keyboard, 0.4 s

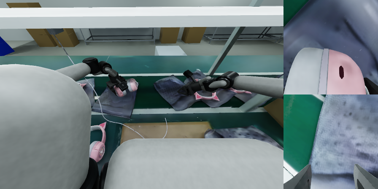R 267 425 445, -49 73 47, 76 9 65, 44. L -150 423 431, 11 99 -6, -75 5 -66, 62. Base. Camera 552, 0 72 69, 100 0 0

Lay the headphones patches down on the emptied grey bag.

R> d40 f7 w25 k11 e14 l8 L> a57 f41 w19 i7 e8 j14 x16
